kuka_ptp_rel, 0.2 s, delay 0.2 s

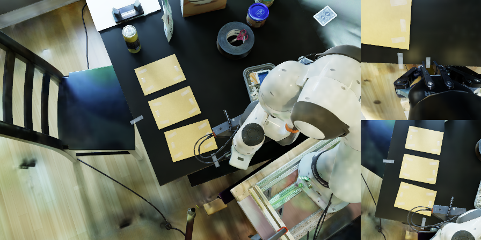R joints 25 25 -1 -155 -92 180 -57, 224 193 16, 0 -1 -100, -10 -99 1, 30. Camera 152 485 1383, 22 -12 -97, -54 -84 -1

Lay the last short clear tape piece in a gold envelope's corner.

PTP_REL {A1 0.02, A2 0.03, A3 -0.02, A4 0.04, A5 -0.14, A6 0.01, A7 0.14}
GRIP(30.6)
